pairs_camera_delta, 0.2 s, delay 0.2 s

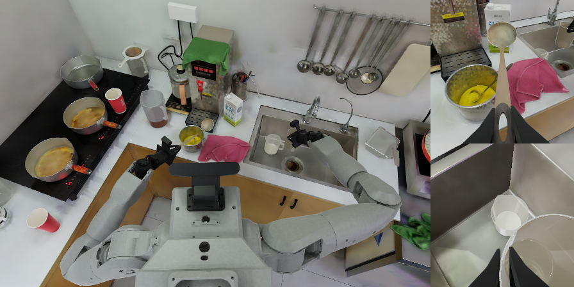R 418 -34 1471, -38 -9 92, 83 -46 30, 8. L -176 20 1246, 62 -40 67, 75 54 -37, 14. Camera 1492, -1 -55 -83

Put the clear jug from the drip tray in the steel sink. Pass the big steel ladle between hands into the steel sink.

R: position x=+30 y=+23 z=+56 rotation rx=-0.4 ry=+0.5 rz=+0.0 grip=-8 | L: position x=+66 y=+4 z=+5 rotation rx=+0.4 ry=+1.7 rz=+1.7 grip=-14
